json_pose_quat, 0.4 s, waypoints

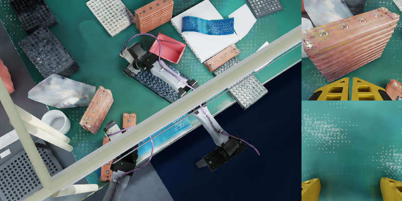R 620 -162 13, 49 21 -84, 40 -92 0, 65. L 354 95 156, 90 8 -42, 8 -100 -2, 0. Camera 58 72 1349, 25 -16 -96, -53 -85 0
{"right": {"position": [0.620, -0.162, 0.013], "rotation": [0.057, -0.940, -0.195, -0.274], "gripper": 0.065}, "left": {"position": [0.354, 0.095, 0.156], "rotation": [0.030, -0.842, -0.031, -0.537], "gripper": 0.000}}

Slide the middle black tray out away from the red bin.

{"right": {"position": [0.582, -0.177, 0.018], "rotation": [0.052, -0.946, -0.180, -0.264], "gripper": 0.066}, "left": {"position": [0.353, 0.094, 0.156], "rotation": [0.028, -0.843, -0.031, -0.536]}}
